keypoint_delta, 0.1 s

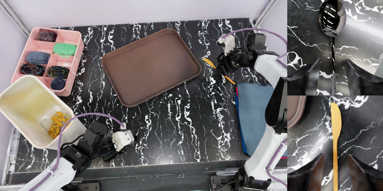R 338 823 471, -44 76 47, 73 0 68, 42. L -114 838 117, 57 78 26, 42 0 -91, 42. Camera 856, -1 93 37, 100 1 0

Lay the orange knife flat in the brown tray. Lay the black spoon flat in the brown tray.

R500520498497502491503505497 L499505499501500496497500504
